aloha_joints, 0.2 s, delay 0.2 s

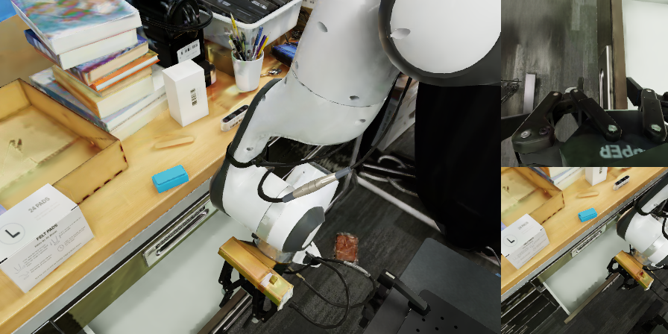R joints -4 34 12 -137 88 152 4, 409 142 168, 5 59 -81, 99 4 9, 56. Camera 165 355 935, 47 -50 -73, -73 -69 0
[-0.074, 0.602, 0.205, -2.395, 1.535, 2.659, 0.078, 0.66]

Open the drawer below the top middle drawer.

[-0.027, 0.524, 0.192, -2.428, 1.356, 2.681, 0.331, 0.65]
